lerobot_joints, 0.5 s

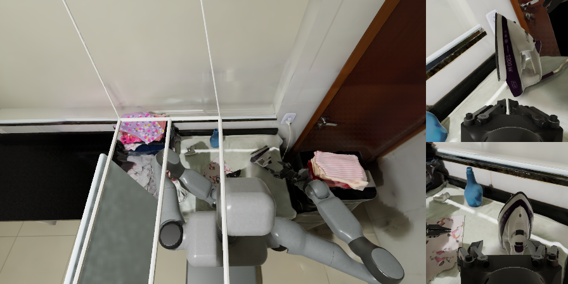R joints 7 -27 -56 128 77 -15 -19, 407 -318 213, 69 45 -57, 54 -84 0, 79. L joints 150 76 -77 -122 -79 1 -71, 417 -124 125, 75 -55 -37, -66 -60 -45, 7. Camera -105 43 1351, 52 0 -86, -2 -100 -1
{"right_j1.pos": 7.0, "right_j2.pos": -27.3, "right_j3.pos": -56.3, "right_j4.pos": 128.1, "right_j5.pos": 77.0, "right_j6.pos": -14.6, "right_j7.pos": -19.1, "right_grip.pos": 89, "left_j1.pos": 150.0, "left_j2.pos": 76.5, "left_j3.pos": -76.8, "left_j4.pos": -121.7, "left_j5.pos": -78.6, "left_j6.pos": 0.6, "left_j7.pos": -70.9, "left_grip.pos": 7}

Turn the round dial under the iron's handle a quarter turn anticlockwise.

{"right_j1.pos": 6.3, "right_j2.pos": -19.9, "right_j3.pos": -56.0, "right_j4.pos": 122.3, "right_j5.pos": 77.9, "right_j6.pos": -18.2, "right_j7.pos": -14.3, "right_grip.pos": 90, "left_j1.pos": 162.7, "left_j2.pos": 85.5, "left_j3.pos": -81.8, "left_j4.pos": -100.6, "left_j5.pos": -73.2, "left_j6.pos": -5.5, "left_j7.pos": -63.5, "left_grip.pos": 0}
